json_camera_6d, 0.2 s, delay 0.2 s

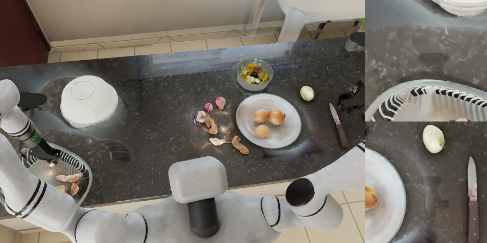R 488 -34 863, 1 52 85, 100 -1 0, 20. L -401 120 889, 0 52 86, 99 11 -7, 13. Camera 883, 0 -52 -85
{"right": {"position": [0.488, -0.034, 0.863], "rotation": [-0.008, -0.852, 0.523, 1.000, -0.010, -0.001], "gripper": 0.020}, "left": {"position": [-0.401, 0.120, 0.889], "rotation": [0.131, -0.848, 0.513, 0.991, 0.113, -0.068], "gripper": 0.013}}

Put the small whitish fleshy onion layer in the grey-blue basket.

{"right": {"position": [0.488, -0.034, 0.863], "rotation": [-0.008, -0.852, 0.523, 1.000, -0.010, -0.001], "gripper": 0.020}, "left": {"position": [-0.401, 0.131, 0.905], "rotation": [0.131, -0.846, 0.517, 0.991, 0.111, -0.069], "gripper": 0.000}}
